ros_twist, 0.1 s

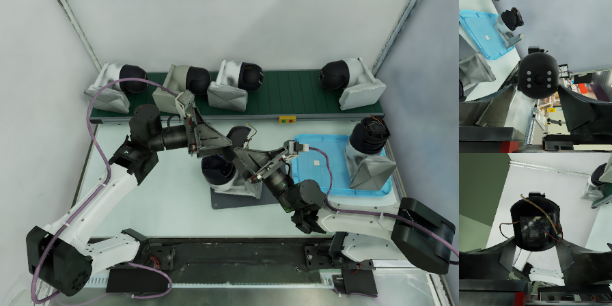R 194 4 322, 70 61 38, 34 18 -92, 73. L 216 40 330, 23 -97 -10, -33 -18 93, 86. Camera -175 8 951, 51 2 -86, 1 -100 -2

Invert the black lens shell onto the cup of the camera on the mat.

right_twist: {linear: {x: 0.000, y: 0.000, z: 0.000}, angular: {x: 0.00, y: 0.00, z: 0.00}}
right_gripper: {position: 0.033}
left_twist: {linear: {x: 0.000, y: -0.016, z: -0.002}, angular: {x: -0.01, y: 0.02, z: -0.06}}
left_gripper: {position: 0.087}
